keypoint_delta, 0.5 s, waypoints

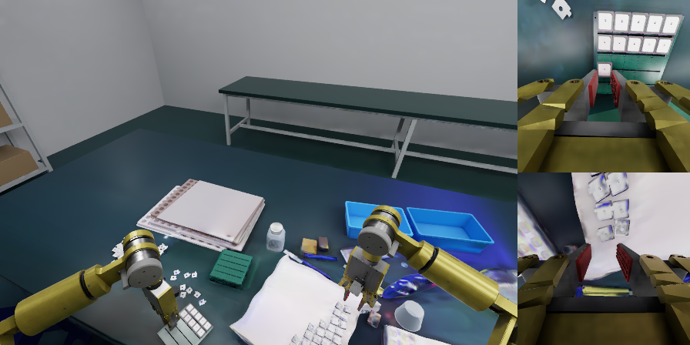R 292 748 416, 0 100 0, -73 0 68, 37. L -266 773 367, -1 100 0, 79 1 -62, 19. Base. Camera 809, 0 55 83, 100 0 0

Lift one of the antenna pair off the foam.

R495508496504500496498500502 L504507506493500509513501494 B500500500
